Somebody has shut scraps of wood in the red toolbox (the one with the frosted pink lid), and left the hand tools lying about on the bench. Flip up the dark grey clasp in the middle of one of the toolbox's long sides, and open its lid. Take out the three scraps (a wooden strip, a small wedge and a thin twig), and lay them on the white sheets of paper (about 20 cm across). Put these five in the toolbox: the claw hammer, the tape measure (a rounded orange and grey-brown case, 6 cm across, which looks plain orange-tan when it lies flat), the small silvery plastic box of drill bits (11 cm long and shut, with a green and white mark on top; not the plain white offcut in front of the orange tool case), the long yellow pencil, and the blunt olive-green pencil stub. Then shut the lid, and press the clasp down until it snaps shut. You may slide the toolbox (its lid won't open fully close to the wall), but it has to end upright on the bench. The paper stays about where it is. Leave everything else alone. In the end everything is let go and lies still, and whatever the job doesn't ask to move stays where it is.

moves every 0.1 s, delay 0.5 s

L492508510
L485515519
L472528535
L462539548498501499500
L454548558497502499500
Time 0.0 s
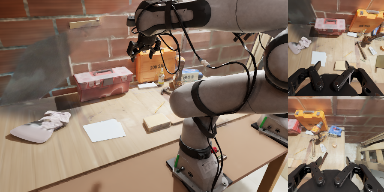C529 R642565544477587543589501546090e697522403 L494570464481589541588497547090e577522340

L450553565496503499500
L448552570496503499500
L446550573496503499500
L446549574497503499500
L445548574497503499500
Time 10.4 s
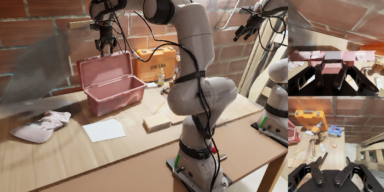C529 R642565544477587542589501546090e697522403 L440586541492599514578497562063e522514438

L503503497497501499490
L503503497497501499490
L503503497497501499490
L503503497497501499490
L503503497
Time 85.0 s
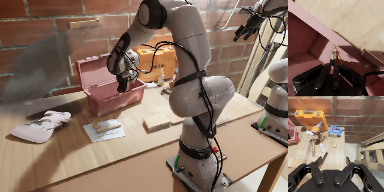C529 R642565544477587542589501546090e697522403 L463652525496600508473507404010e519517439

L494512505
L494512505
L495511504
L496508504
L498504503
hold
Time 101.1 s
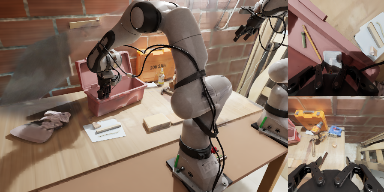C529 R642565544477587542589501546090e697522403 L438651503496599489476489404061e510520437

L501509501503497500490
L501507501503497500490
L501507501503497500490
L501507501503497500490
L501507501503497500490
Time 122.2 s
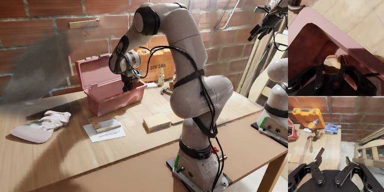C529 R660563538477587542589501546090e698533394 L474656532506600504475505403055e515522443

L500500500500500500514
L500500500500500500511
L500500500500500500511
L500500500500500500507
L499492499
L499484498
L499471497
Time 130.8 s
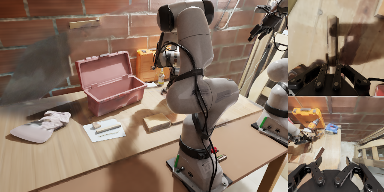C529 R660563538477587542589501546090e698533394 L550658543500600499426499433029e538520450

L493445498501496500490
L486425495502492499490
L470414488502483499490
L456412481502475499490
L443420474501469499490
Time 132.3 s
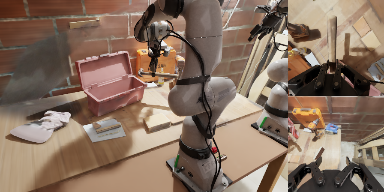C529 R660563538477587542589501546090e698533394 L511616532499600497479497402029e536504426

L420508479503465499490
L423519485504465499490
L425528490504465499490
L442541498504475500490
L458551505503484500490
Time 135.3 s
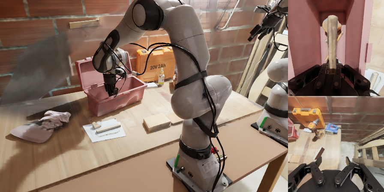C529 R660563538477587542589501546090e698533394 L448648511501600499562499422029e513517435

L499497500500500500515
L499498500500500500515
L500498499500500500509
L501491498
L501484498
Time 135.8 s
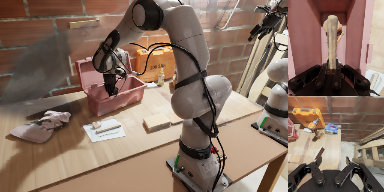C529 R660563538477587542589501546090e698533394 L448648511502600500563499422029e513517435

L502470497
L503460495
L505444495
L506433495
L505431501500484498509
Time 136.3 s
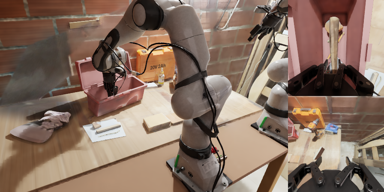C529 R660563538477587542589501546090e698533394 L447646512501600501563500422044e513516434

L503434508503468497509
L500442516505454496519
L498448521506448495511
L496451524506446495519
L495452526506445495510
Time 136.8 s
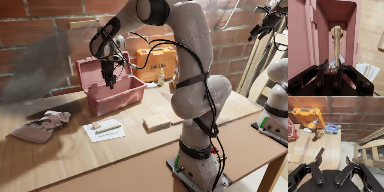C529 R660563538477587542589501546090e698533394 L445626514500600503564502423044e517511429

L495451527506445495518
L494450528506444495510
L494455528506447496516
L492461529505449496508
L491480529503457498507
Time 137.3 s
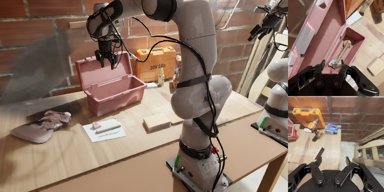C529 R660563538477587542589501546090e698533394 L443599524499599514595505470067e521507425

L489497528501465499500
L488511523499475500500
L487519517497482501500
L487519509496488502500
L489516503495493503500
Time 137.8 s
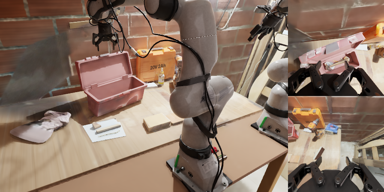C529 R660563538477587542589501546090e698533394 L441576536491597523593500536088e523507426

L490513499495495503500
L492512497495497503500
L493512496495497503500
L494513496495497503500
L496512497496498502500
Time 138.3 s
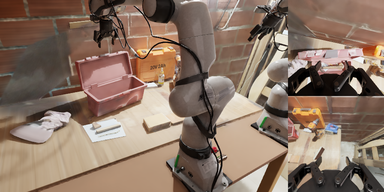C529 R660563538477587542589501546090e698533394 L439574544488596525580495559088e522510431

L498509499497499501500
L499505499
hold
L499498499
L500497498
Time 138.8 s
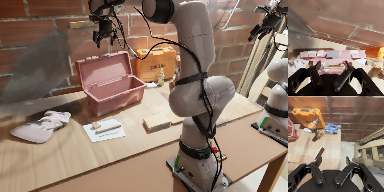C529 R660563538477587542589501546090e698533394 L438576543485596522579498561088e522511433

L500498499
hold
hold
hold
L500510501
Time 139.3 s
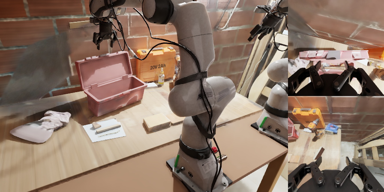C529 R660563538477587542589501546090e698533394 L437578543484597520578500562088e522512434

L498519503
L497525504
L496527506
L496524506
L497519505
L498514504
L499510503
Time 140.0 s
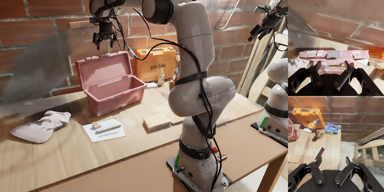C529 R660563538477587542589501546090e698533394 L437579543485597519578500562088e521512434

L499508502
L499507502
L499506502
L500505502
L500505502
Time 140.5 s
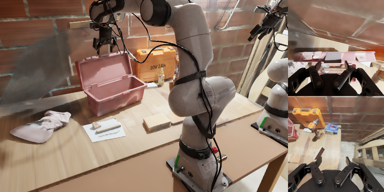C529 R660563538477587542589501546090e698533394 L436586545485597518578501562088e520515437

L500504501
L500504501502500500460
L501504501502500499460
L502502500502500499460
L502500500501500499468
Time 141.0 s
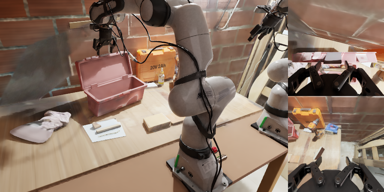C529 R660563538477587542589501546090e698533394 L435587545485597518578501562088e520515437

L501500498501500499478
L501500498501500499478
L501500498501500499478
L501500498
L501500498
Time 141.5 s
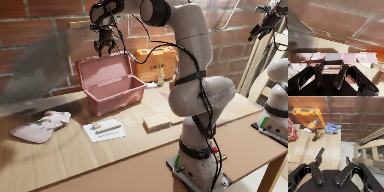C529 R660563538477587542589501546090e698533394 L435588546484597520578500562063e520515437

L501500498
L501500498
L501500498
L501500498
L501500498
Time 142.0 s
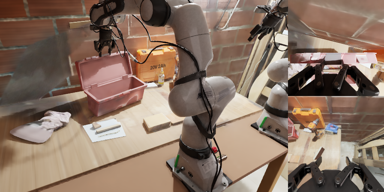C529 R660563538477587542589501546090e698533394 L435588546484597520578500562063e520515437

L501500498
L501500498
L501500498
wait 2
L507490490501500501490
L514480482502500503490
L526478467504500504490
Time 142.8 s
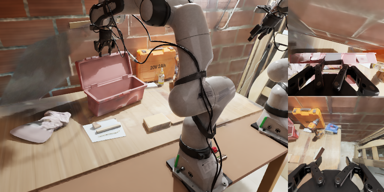C529 R660563538477587543589501546090e698533394 L435588546485597521578499562063e520514436

L536477455506500506490
L542484446506500507490
L547490441506500508490
L547502440506500509490
L546511442506500509490
L542521446506499509490
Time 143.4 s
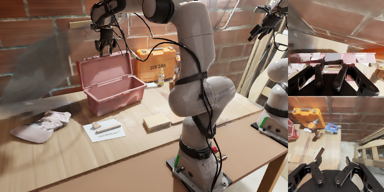C529 R660563538477587543589501546090e698533394 L439586542485596523578497562063e523510431

L539529449506499508490
L535537454506499508490
L531542459506499508490
L525547466506499509490
L520547473507499509490
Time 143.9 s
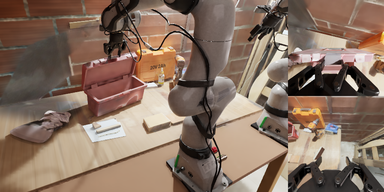C529 R660563538477587543589501546090e698533394 L455586522480593531579497562063e536498408

L512542482507499509490
L507535488507499508490
L503526494505499507490
L501523497504500505490
L500519499502500503490
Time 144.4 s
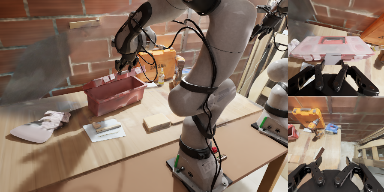C529 R660563538477587543589501546090e698533394 L470604503475590536579498561063e545496392

L500517500
L499514501501500502490
L499511501
L498509502
L498506502
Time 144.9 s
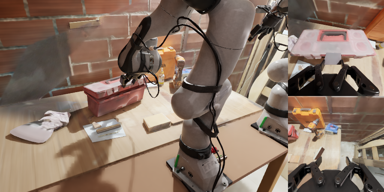C529 R660563538477587543589501546090e698533394 L474618498468585542578499562063e545496397

L498503502
L498500503
L497499503
L497498503
L497498503
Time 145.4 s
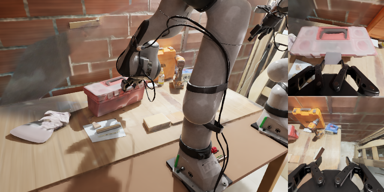C529 R660563538477587542589501546090e698533394 L475624497466584543578499562063e545496404

L497498503
L497498503
L497498503
L499499501500500500516
L500500500500500500516
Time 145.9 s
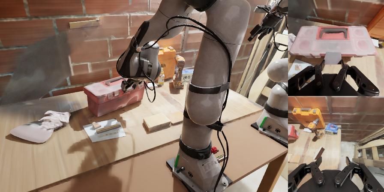C529 R660563538477587542589501546090e698533394 L475624497466583543578499562063e545497405

L500500500500500500516
L501498502500500500510
L502483510
L502472511
L502463511502502501500
L501455511502503502500e509496454
L501452511502503503500e512497455
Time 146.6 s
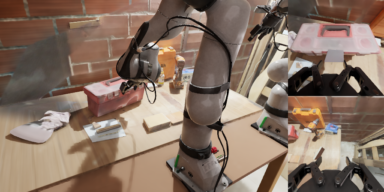C529 R660563538477587542589501546090e698533394 L475626494466584542577499564079e545497405

L501454511502503503500
L502461511502503503500
L504471511501503503500
L504478511501503502500
L504482512500503502500
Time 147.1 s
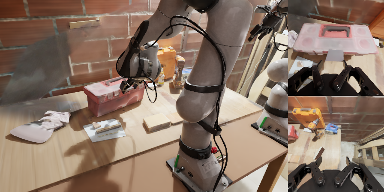C529 R660563538477587542589501546090e698533394 L475623493468585541577498564079e545496399

L503487513500503502471
L502492513500504502471
L502496513501504502460
L502499514501504502465
L501508515501504502479
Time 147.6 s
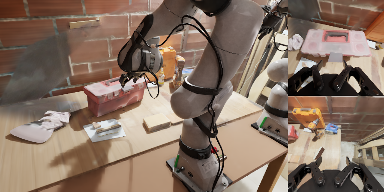C529 R660563538477587542589501546090e698533394 L475614493466584542576498565079e548496389

L499516516501503503490
L499524517501503503500
L499526518502503502500
L501523520502503500500
L499521525503504499500
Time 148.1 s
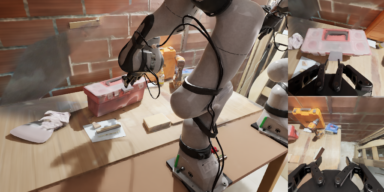C529 R660563538477587542589501546090e698533394 L476615492467585541576498565034e548496390

L496519530504503499500
L493514535505503499500e476508537
L491510540505504500500e473508533
L492504539505505500500e474506523
L494497540506505500500e476505515
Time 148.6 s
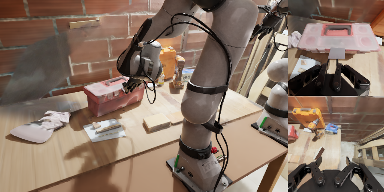C529 R660563538477587542589501546090e698533394 L476625490464585539576502564029e548496401

L500480536507505500500e486499494
L506464531508505500500
L513447524509505500531e503489445
L522436517508505500531e509488421
L527437512507504498540e512490412
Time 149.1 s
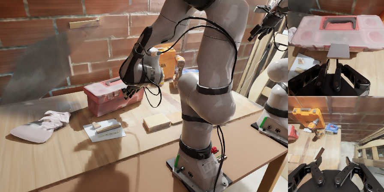C529 R660563538477587542589501546090e698533394 L474633489464586536575504566029e547498411

L531437507506504498536e515492406
L531439505506503498532e516494408
L530440504506503499519e517496411
L529445506507502499508e516498420
L528452508507502499500e513499431
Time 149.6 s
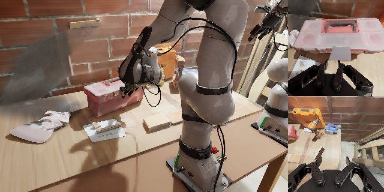C529 R660563538477587542589501546090e698533394 L472630490463585538576504564047e546497410

L526463510506502499500e508501445
L520473510505502499500
L511482511503502501500
L505487511502502502500
L502489512501502502500
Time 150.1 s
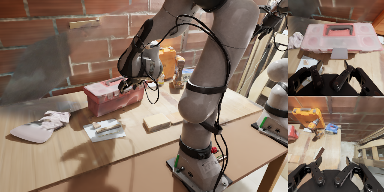C529 R660563538477587542589501546090e698533394 L474621488464585539577503564084e549496397

L501489513501502502500
L500488513501502502500
L498489511
L498493507
L498497503
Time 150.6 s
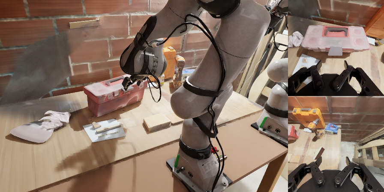C529 R660563538477587542589501546090e698533394 L480616487467584542577499564084e551496385

hold
hold
L500502499
hold
hold
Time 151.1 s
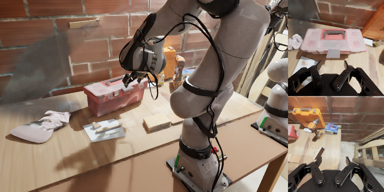C529 R660563538477587542589501546090e698533394 L480613491466583544578499562084e550496384

L497502504498502499478
L494502508497503498478
L490502512496504497460
L488503516495505496472
L488508517495505496466
L488514517495505497479
L490519514496504498487
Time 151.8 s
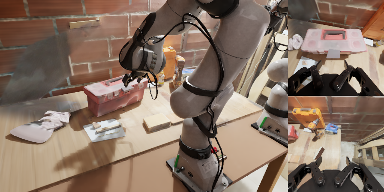C529 R660563538477587542589501546090e698533394 L480613491466584543578499562077e550496384

L492523510497503499500
L494525507
L495524506
L495523505
L495522504
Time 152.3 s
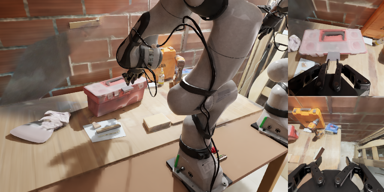C529 R660563538477587542589501546090e698533394 L477613494471587541581499559029e544496384

L494522504
L493523504
L492523505
L492525507
L491524508
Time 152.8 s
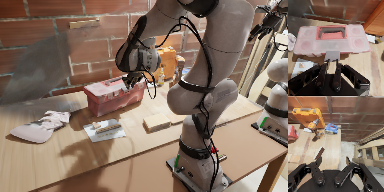C529 R660563538477587542589501546090e698533394 L477620495473588539581499558028e541496391

L490522510
L489519512
L488517514
L490513512
L492510510
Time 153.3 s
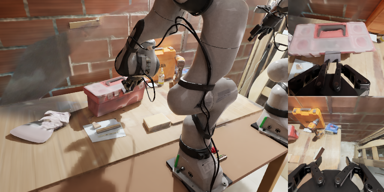C529 R660563538477587542589501546090e698533394 L476624495473588539582499557028e539496397

L494508508
L496506507
L497506506
L497506506
L497506505
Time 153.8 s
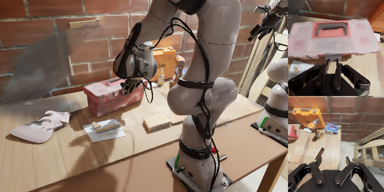C529 R660563538477587542589501546090e698533394 L474629497473588538582500557028e536497403

L497505503
L496503501
L497501500
L497498500
L497497501
